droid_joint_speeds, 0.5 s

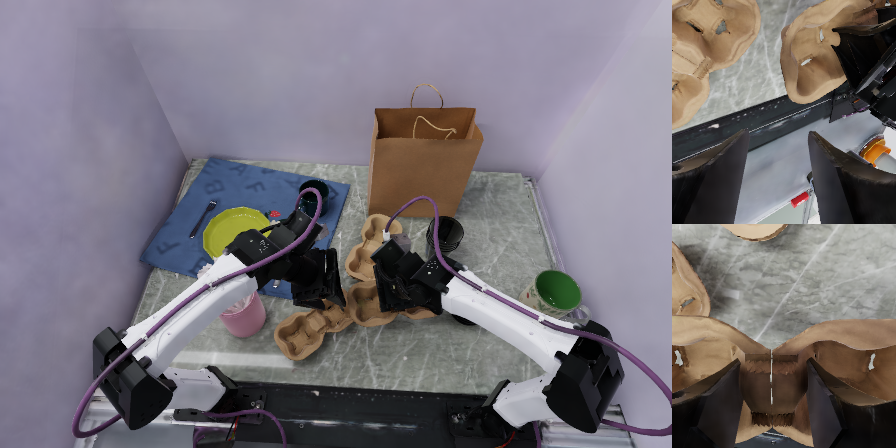R joints 48 87 68 -50 12 33, 223 -78 124, 41 13 -90, 23 -97 -3, 46. L joints -38 78 74 -59 18 -45, 182 65 202, 15 -51 -85, 0 -86 51, 51. Camera -120 39 935, 56 3 -83, 5 -100 0

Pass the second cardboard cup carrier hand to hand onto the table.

[0.15, -0.10, -0.11, -0.09, 0.11, 0.33, 0.60, -0.06, 0.05, -0.16, 0.18, -0.01, -0.06, 0.42]
